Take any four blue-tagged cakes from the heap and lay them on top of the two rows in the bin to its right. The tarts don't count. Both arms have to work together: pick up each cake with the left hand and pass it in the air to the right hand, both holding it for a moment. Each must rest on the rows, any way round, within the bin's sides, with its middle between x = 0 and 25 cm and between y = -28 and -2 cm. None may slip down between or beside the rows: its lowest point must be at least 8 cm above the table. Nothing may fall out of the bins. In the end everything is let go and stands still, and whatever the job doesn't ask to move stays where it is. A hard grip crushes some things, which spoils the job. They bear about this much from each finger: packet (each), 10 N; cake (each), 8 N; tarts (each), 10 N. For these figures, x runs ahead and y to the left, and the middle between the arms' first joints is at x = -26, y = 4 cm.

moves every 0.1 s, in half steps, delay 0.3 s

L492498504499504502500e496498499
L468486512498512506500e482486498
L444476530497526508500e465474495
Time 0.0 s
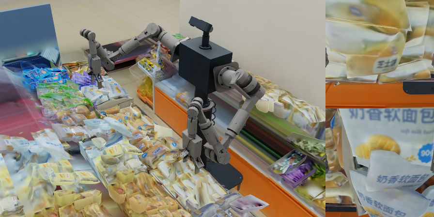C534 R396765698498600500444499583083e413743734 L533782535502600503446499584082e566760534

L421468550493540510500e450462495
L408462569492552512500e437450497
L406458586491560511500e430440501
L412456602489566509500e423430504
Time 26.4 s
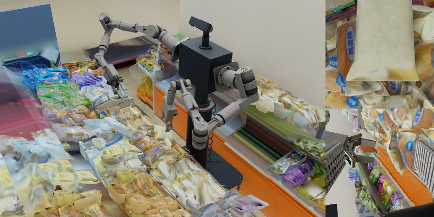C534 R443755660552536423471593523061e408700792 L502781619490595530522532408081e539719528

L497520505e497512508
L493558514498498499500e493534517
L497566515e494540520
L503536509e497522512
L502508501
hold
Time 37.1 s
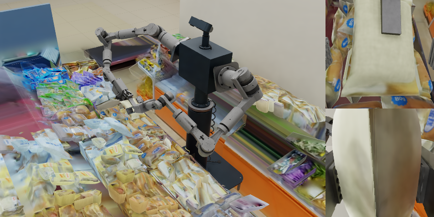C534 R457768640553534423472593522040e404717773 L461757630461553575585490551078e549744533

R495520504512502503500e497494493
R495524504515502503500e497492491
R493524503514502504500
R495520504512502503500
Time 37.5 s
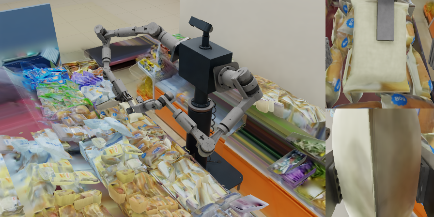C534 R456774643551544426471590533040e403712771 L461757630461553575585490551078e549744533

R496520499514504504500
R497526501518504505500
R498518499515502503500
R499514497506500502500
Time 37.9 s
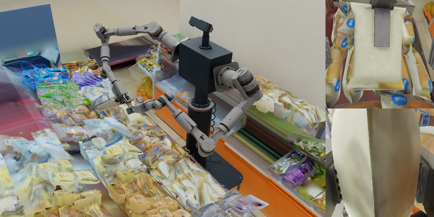C534 R454779644547553430470585544040e402708768 L461757630461553575585490551078e549744533

R499518497
R500516500
R502512501
R500506500500500500523
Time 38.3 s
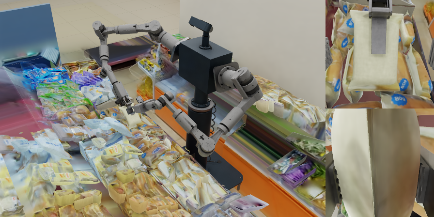C534 R454783644546559433469581550040e401704764 L461757630461553575585490551078e549744533

R500502500500500500523
R500500500500500500518
R500500500500500500505
hold
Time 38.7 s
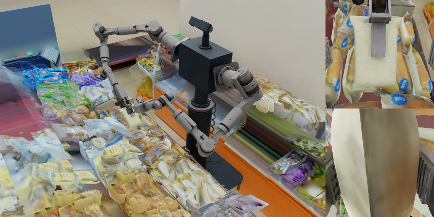C534 R454785644546559433469581550059e401706763 L461757630461553575585490551078e549744533

hold
hold
R493500510
R487502520
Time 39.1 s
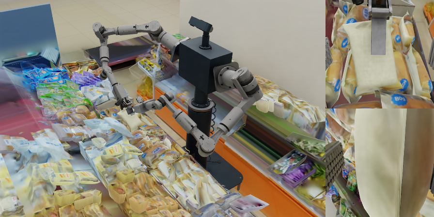C534 R454785644546559433469581550062e401706764 L461757630461553575585490551078e549744533

R487502520
R487502520
R486500522
R488500518
R485500519
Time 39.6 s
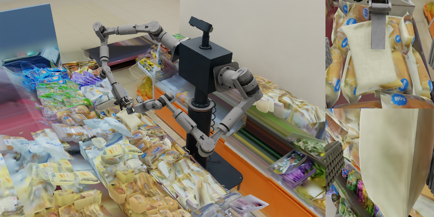C534 R452785647546558433469581550062e402706767 L461757630461553575585490551078e549744533

R484498523
R487498520
R488496518
R487492520
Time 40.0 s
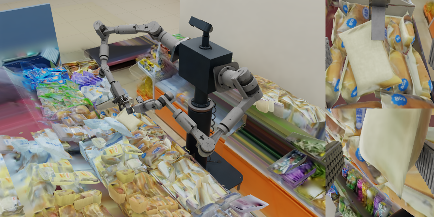C534 R449785651546558433469581550062e402705772 L461757630461553575585490551078e549744533

R483490522
R488494514
R487484516
R484470523
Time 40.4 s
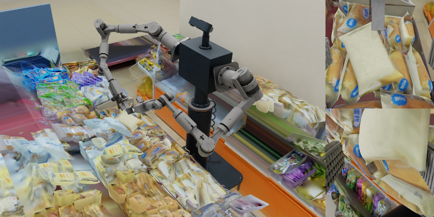C534 R446783655546558433469581550062e403703776 L461757630461553575585490551078e549744533

R482448512496504495500
R484432499492508487500
R486426493490510486500
R484430494490510486500
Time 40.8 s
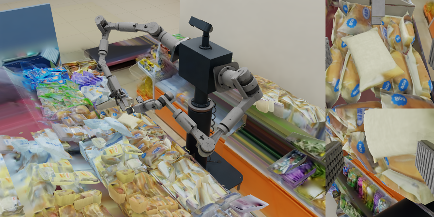C534 R443777658546557432471582549062e404699781 L461757630461553575585490551078e549744533

R486428496490510486500e511504534
R486428496491510484500e511508534
R492462497496506492500
R496494499
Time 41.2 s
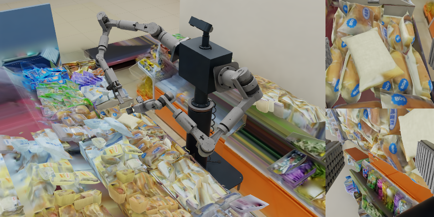C534 R440760656547546424484588544062e406697786 L461757630461553575585490551078e549744533

hold
hold
hold
L501502503e499500502
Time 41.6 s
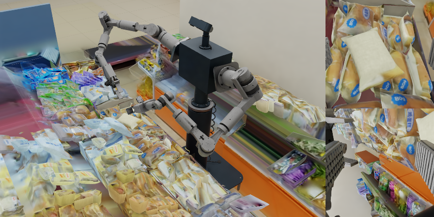C534 R439756656546543422488590543062e407697789 L461757630461553575585490551078e548743533

L501508506499498494500e492498504
L502518508497496486500e484494509
L501524513495496482500e477490513
L500528514496494478500e472486517
L502534516493490474500e467484521
L502540516490488469500e462480525
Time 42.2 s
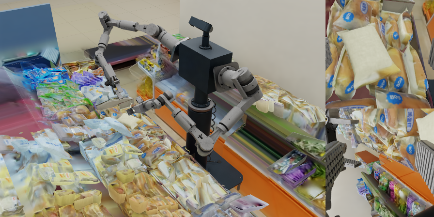C534 R439756656546543422488590543062e407697789 L461761632465558574583483553078e546742534

L504542515486486467500e456476530
L504542512485482466500e456472533
L504544508483478464500e455470535
L503544502480474465500e454468539
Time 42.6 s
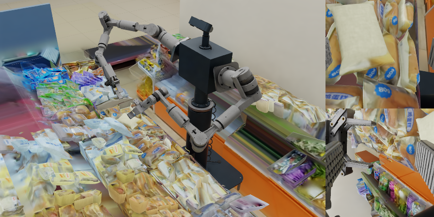C534 R439756656546543422488590543062e407697789 L462769634473570566571468563078e538738540

L501540498476472467500e454464544
L503536492474470471500e454462546
L500530486472466474500e458460549
L500526478469462474500e458458551
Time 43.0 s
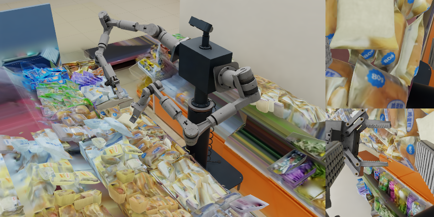C534 R439756656546543422488590543062e407697789 L463779634483585550547462580078e529732548

L496518473468460479500e462456554
L494510469467460485500e465458552
L495502465466460489500e469458554
L493494464467458492500e473460552
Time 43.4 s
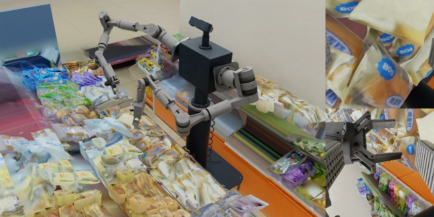C534 R439756656546543422488590543062e407697789 L463785629490596526515476596078e520724558

L491488463468460498500e477462549
L492482466470462502500e480464547
L491478467472464505500e485468543
L491474470474466507500e487470542
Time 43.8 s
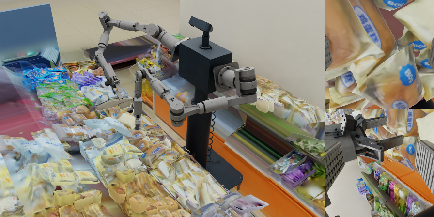C534 R439756656546543422488590543062e407697789 L462785621492600498482501598078e515715568

L493474474477472506500e490474537
L494476477480476508500e492478530
L493478481486480507500e494482523
L496484488489486505500e496488517
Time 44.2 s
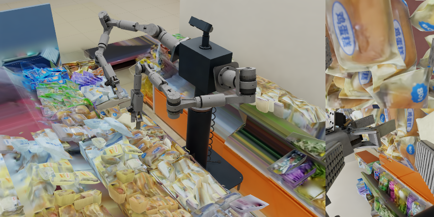C534 R439756656546543422488590543062e407697789 L461780614492597477458518589078e512709577

L497490493493492503500e498492511
L499496497e499496504
hold
hold
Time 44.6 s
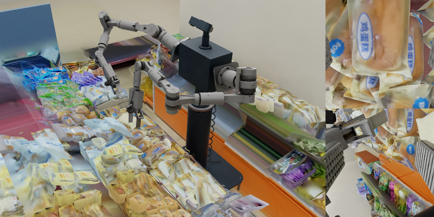C534 R439756656546543422488590543062e407697789 L460777611491594468447523582078e511707581

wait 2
R504500501498496503500e499502497
R515502496493486514500e494506487
R528508490488472528500e490512472
R539516488483458539500e486518457
R545524487478446550500e483518443
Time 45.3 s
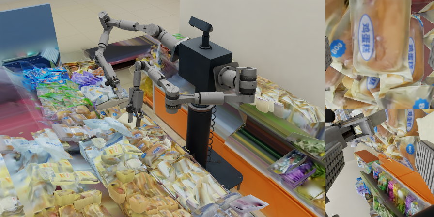C534 R441756656548543424482590540062e406698787 L460776611491594467447523582078e511706581

R547532488475438558500e481516432
R541542486475432563500e481512420
R529550488476428568500e484506410
R515554488478424569500e487498405
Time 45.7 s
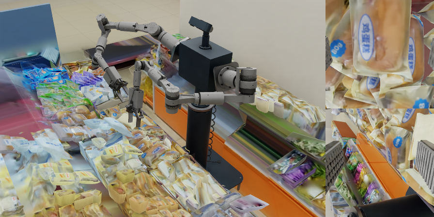C534 R449762655557553437440579511062e403701777 L460776611491594467447523582078e511706581

R499552487482424567500e492490401
R483548486487426563500e498484402
R471538486490432558500e502480410
R464528485492440552500e506476422
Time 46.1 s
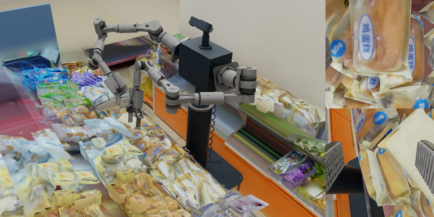C534 R452774653554574460417538458062e401701759 L460776611491594467447523582078e511706581

R463518487495452543500e507476435
R468510486499466531500e507482450
R481504489499480519500e507490468
R493500496500492507500e502496487
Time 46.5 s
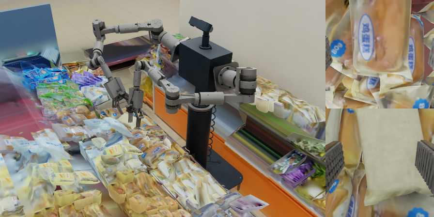C534 R444781651536590476437505423062e401697743 L460776611491594467447523582078e511706581

hold
hold
hold
hold
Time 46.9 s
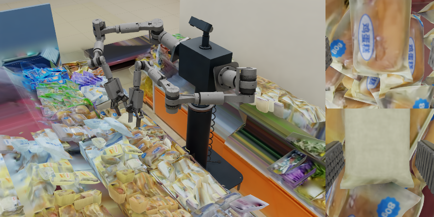C534 R441782650530593479444500417062e402695738 L460776611491594467447523582078e511706581

R508508496500500500519
R516516491500502500519
R518520491500502500515
R512514493500500500505
R509518494
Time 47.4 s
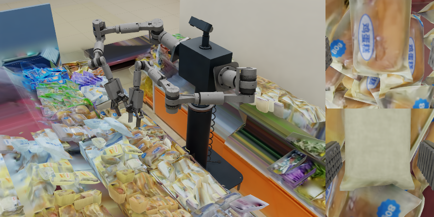C534 R443783649530593479443500418076e402696737 L460776611491594467447523582078e511706581

R509524494
R511526495
R507518497
R507518497
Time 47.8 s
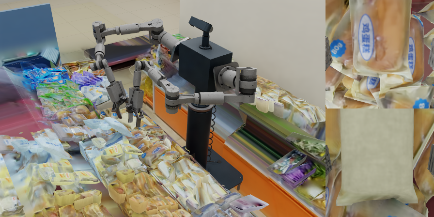C534 R445787648530593479444499417080e403698735 L460776611491594467447523582078e511706581

R506524494
R508522496
R507518497
R508520496
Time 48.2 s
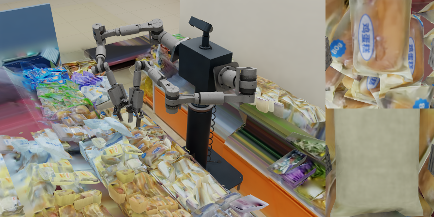C534 R447792647530593479444499417080e403701734 L460776611491594467447523582078e511706581

R507520497
R505516496
R504508498501510498500
R503502499501518498500
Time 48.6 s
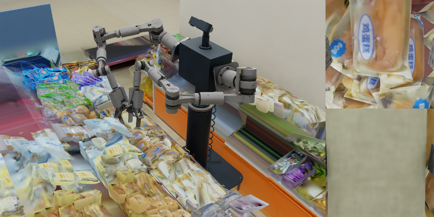C534 R448796646530593479444499417080e404703732 L460776611491594467447523582078e511706581

R503500502500526500500
R504500501499532502500
R506500502500534500500
R505500503500534500500
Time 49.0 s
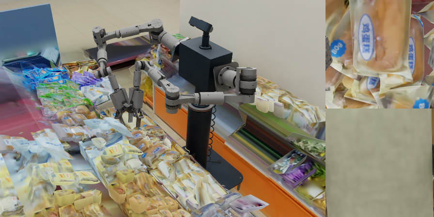C534 R449797645528593475433500426080e404703733 L460776611491594467447523582078e511706581

R505500503500534500500
R506500502500532500500
R506500502500526500500
R506498502500520500500
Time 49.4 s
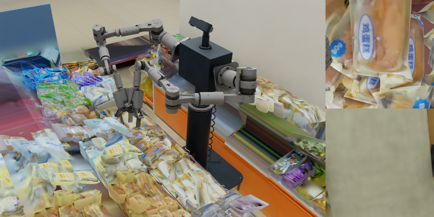C534 R450797646520593469416500446080e403701735 L460776611491594467447523582078e511706581

R503496502500496500500
R502496501500472500500
R498490499500478500500
R498484499500488500500
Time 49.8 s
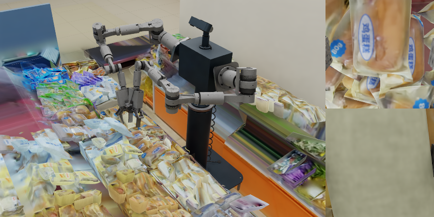C534 R452797646517593467411500454080e403699735 L460776611491594467447523582078e511706581

R500476500500494500500
R500470500
R496452502
R493438507
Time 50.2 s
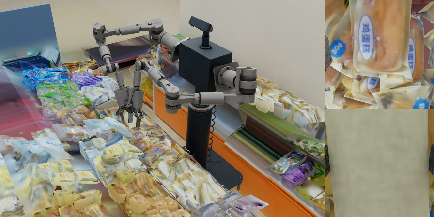C534 R451794646521593469417500444080e403697735 L460776611491594467447523582078e511706581

R493460503
R496488499
hold
hold
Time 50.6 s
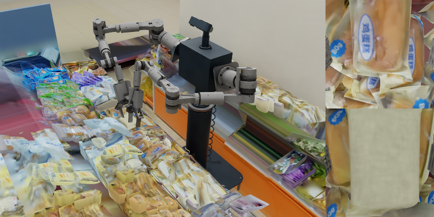C534 R450784647521593468417500445080e403693737 L460776611491594467447523582078e511706581

hold
R503500502501502498500e499502502
R513498509501508488500e497508512
R526496515502518475500e493514532
R530490523505526465500e492522545
R535480523506534456500e492526559
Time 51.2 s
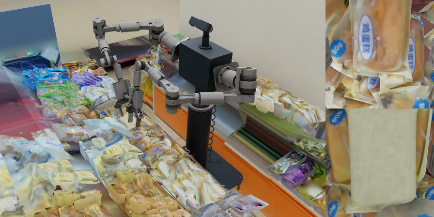C534 R452784648524592469416503446080e402693740 L460776611491594467447523582078e511706581

R532472524506542448500e494526570
R523464520508548445500e497524580
R508456517509552443500e501522585
R495448511507554442500e506516588
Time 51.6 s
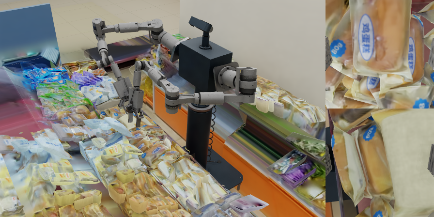C534 R460779652544582463411534469080e401697750 L460776611491594467447523582078e511706581

R476448510510556442500e509510588
R460450509512556446500e514504584
R447454508513556448500e515498578
R440462508512552453500e517492572
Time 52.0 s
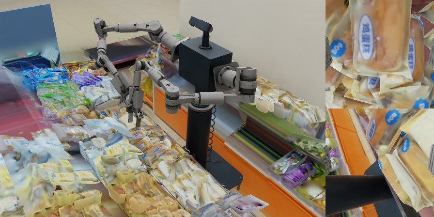C534 R460768654558562447429571506080e402701767 L460776611491594467447523582078e511706581

R436470510512546457500e517488562
R437478511510540463500e516486552
R445486511509534472500e514486541
R457492510506526480500e512488529
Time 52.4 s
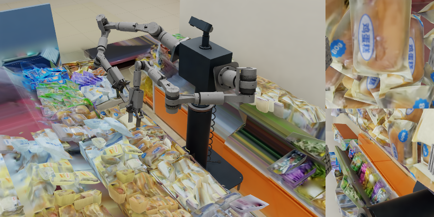C534 R449758655554547430467588533080e405700782 L460776611491594467447523582078e511706581

R476496508505514489500e506492516
R491500503503504495500e503498507
hold
hold
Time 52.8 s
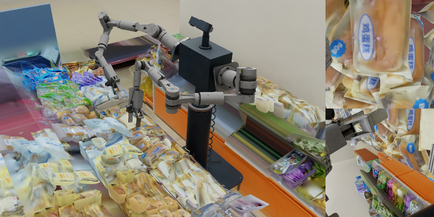C534 R440756656547543423488590543080e407698789 L460776611491594467447523582078e511706581

hold
hold
L494520491502500501500e503514488
L487560472504498505500e510538468
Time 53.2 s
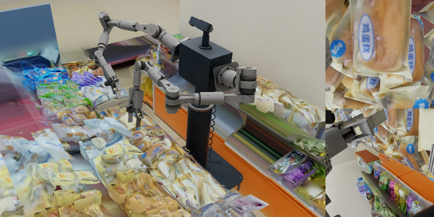C534 R439756656547543423489590543080e407698789 L460776611491594467447523582078e511708580

L489570466505496503500e512544465
L498538477e508524481
L502510494
hold
hold
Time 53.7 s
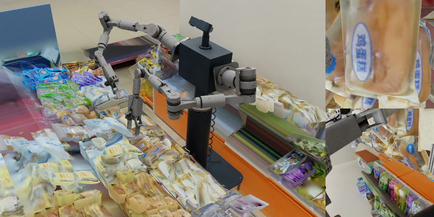C534 R439756656547543423489590543080e407698789 L458787606490595469445521581078e512712577

hold
L499510497
L497522493
L496528492
L496528492
L497518493e501494496
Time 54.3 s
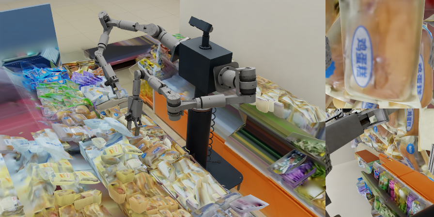C534 R439756656547543423489590543080e407698789 L458788606489595470445520581078e512713576

L499516494e500490493
L497518491
L498520492
L497518493
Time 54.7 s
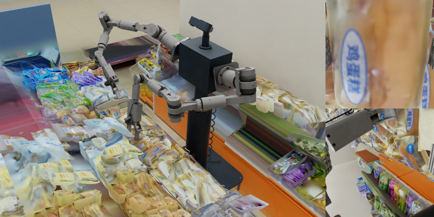C534 R439756656547543423489590543080e407698789 L457793605490595470446520582078e513715575

L498512496
L501504498
hold
hold
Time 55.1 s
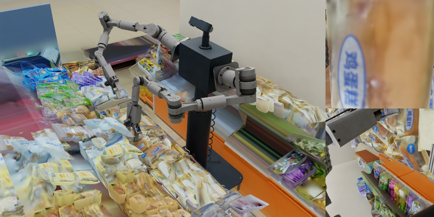C534 R439756656547543423489590543080e407698789 L456796603489595469446520581081e513715575

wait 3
L503476507
L506454516
L505444528510504507500
L502442537518508512500e505460453
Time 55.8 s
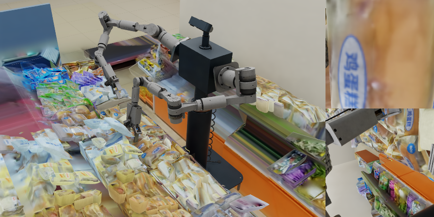C534 R439756656547543423489590543080e407698789 L457795603490595469445521581081e513714574

L504442537523508513500e508462448
L503440536523506513500
L503442536523506513500
L504442537523506513500
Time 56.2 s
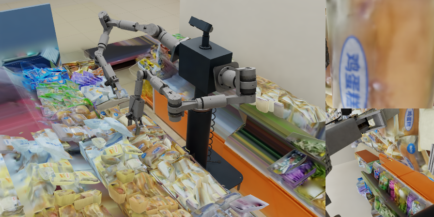C534 R439756656547543423489590543080e407698789 L459784610483597480448508585081e514709568

L503466521513504506500
L499490504
hold
hold
